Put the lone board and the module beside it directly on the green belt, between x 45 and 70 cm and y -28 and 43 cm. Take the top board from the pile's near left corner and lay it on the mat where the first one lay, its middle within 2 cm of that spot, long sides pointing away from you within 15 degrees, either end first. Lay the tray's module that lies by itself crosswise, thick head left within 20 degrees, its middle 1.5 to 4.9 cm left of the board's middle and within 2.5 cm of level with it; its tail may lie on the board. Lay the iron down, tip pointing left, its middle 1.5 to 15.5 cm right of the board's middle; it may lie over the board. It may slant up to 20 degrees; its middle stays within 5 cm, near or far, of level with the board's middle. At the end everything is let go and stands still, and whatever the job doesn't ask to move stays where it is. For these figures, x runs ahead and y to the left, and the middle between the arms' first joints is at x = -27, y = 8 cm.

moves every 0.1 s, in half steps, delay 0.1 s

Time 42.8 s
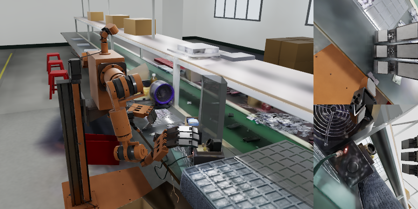C520 R540679595588533534463501593114e456679563 L473712701485599505588511547028e378669793

L498488499
L500492500
hold
hold
hold
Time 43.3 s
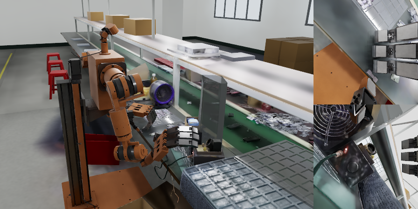C520 R540679595588533534463501593114e456679563 L473711700485599504588512546028e378669792

L499500502515494474500
L500500504531488445500
L499500502519492463500
L499502497504498491500
L500508500500500500494
L500508500500500500494
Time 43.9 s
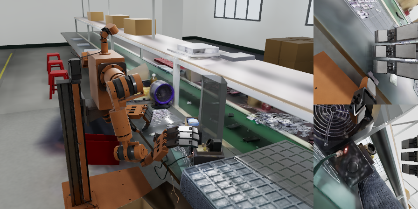C520 R540679595588533534463501593114e456679563 L473712701507598517585485551025e377671788

L500508500
L500506500
L500506500
L500504500
L500502500500500500493
